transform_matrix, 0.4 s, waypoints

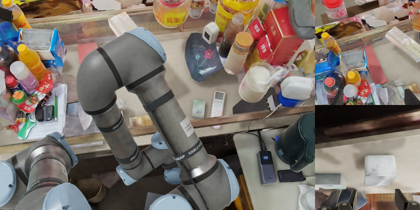R 419 -207 50, 84 9 -53, -10 99 0, 58. L 379 290 675, 48 -3 -88, -1 -100 2, 87. Camera -52 -211 1303, 39 7 -92, 19 -98 0
right matrix: -0.527 -0.102 0.844 0.419 -0.052 0.995 0.088 -0.207 -0.848 0.002 -0.529 0.050; gripper: 0.058
left matrix: 0.876 -0.011 0.482 0.379 0.002 -1.000 -0.026 0.290 0.483 0.023 -0.876 0.675; gripper: 0.087

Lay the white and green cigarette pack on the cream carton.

right matrix: -0.543 -0.090 0.835 0.457 -0.046 0.996 0.077 -0.297 -0.838 0.004 -0.545 0.051; gripper: 0.076
